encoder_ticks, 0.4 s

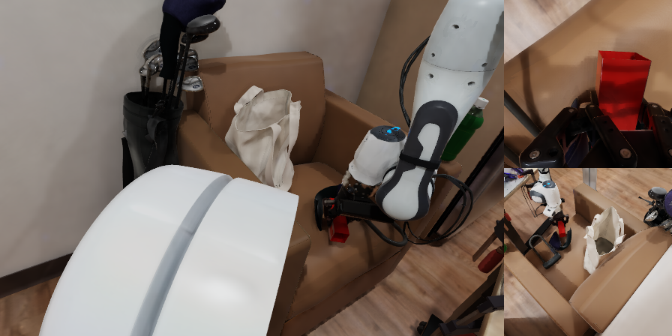R joints 13 60 -6 -125 -2 191 59, 475 38 -148, 11 -6 -99, 73 69 4, 44. Camera 279 680 482, 53 -60 -60, -70 -71 9
2198,2734,1979,630,2026,4218,2720,44

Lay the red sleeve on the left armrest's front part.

2192,2702,1981,608,2021,4191,2716,43
